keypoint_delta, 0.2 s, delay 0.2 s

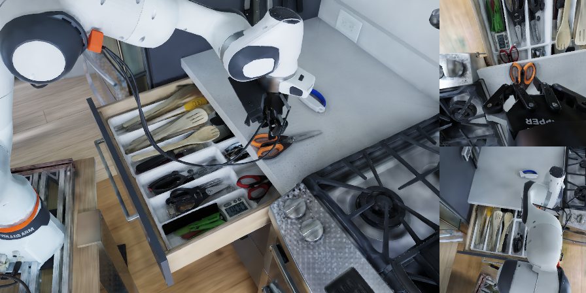R 131 725 691, 0 100 1, -32 -1 95, 44. Camera 798, 0 75 66, 100 0 0

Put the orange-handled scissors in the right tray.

R497533498496499501502501494
